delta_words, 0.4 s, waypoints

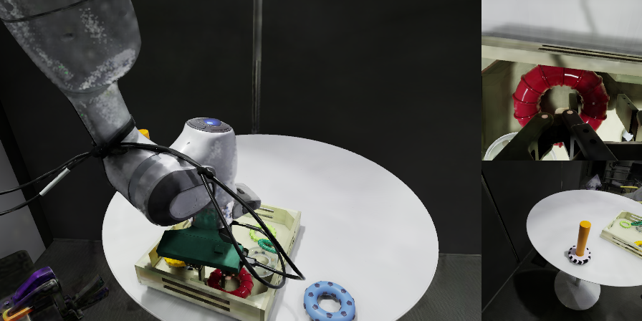R -58 524 449, -3 100 1, -97 -3 26, 45. Camera 548, 0 48 88, 100 0 0

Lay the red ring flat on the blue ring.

R right 4 down 2 near 1 tipnear 1 tipright 1 close 40
